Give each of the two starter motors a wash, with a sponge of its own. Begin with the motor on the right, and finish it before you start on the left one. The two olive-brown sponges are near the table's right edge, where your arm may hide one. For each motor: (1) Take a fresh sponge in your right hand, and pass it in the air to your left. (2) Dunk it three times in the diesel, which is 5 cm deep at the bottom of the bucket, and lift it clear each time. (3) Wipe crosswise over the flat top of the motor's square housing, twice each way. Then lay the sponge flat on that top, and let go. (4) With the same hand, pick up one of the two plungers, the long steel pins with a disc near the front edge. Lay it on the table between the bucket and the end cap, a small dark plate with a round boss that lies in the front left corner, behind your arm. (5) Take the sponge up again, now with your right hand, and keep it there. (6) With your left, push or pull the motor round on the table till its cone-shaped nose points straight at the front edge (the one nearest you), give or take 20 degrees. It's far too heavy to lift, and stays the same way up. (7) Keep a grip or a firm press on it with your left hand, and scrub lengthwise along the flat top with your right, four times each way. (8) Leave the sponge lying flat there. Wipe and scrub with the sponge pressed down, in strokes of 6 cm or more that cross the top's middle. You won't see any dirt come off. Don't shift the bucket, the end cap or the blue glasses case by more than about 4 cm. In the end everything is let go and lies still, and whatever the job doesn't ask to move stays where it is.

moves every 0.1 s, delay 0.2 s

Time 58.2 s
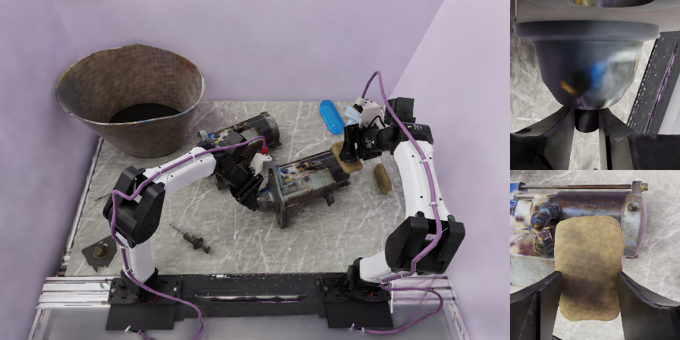C559 R575689375460576551590521539052 L509714347566572479530449419022

R501500503
R501501501
hold
hold
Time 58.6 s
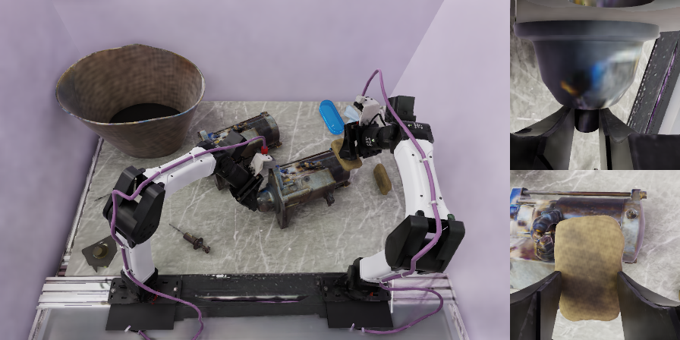C559 R574688376460575552589520540052 L509714347566572479530449419022

hold
hold
R501501499
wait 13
L502498498
L503496495499498500490
L508491489499494500490
L512487483499491500490
L517484477498486499490
L521481473497484499490
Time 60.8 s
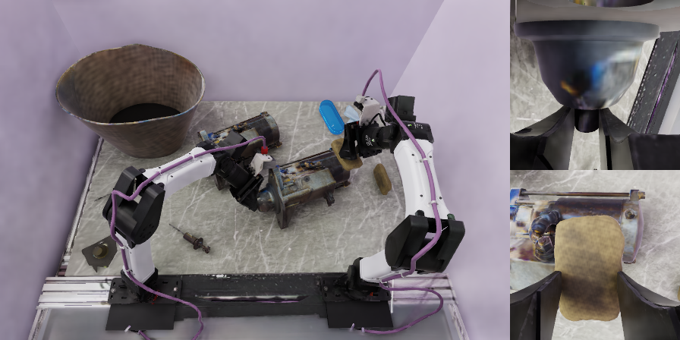C559 R575688376460575552590520540052 L509714347566572480531449419022

L525480470496483497490
L527478469494482496490
L529477469493481495490
L531480470493481494490
